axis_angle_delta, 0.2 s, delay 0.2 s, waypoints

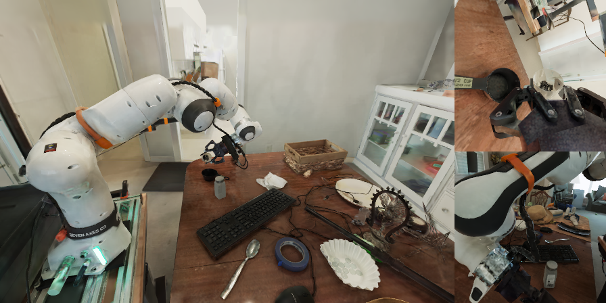R 403 387 119, -87 16 -47, -36 44 82, 49. Camera 238 -499 609, 28 85 -45, 95 -32 -1

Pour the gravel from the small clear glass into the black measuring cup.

position: 0.3 1.8 -1.3; rotation: 0.72 0.55 0.42 3.5; gripper: 0.9
